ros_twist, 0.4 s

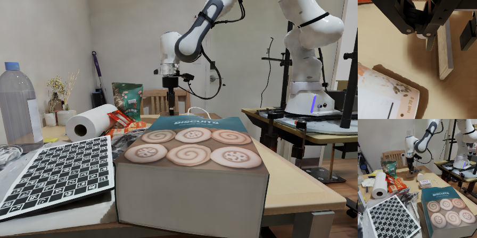R 601 -97 65, -1 0 -100, -4 -100 0, 39. Camera 694 808 230, -14 -97 -21, -99 14 -1

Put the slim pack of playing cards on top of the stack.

twist: {linear: {x: 0.000, y: -0.001, z: -0.002}, angular: {x: 0.00, y: 0.00, z: 0.00}}
gripper: {position: 0.038}
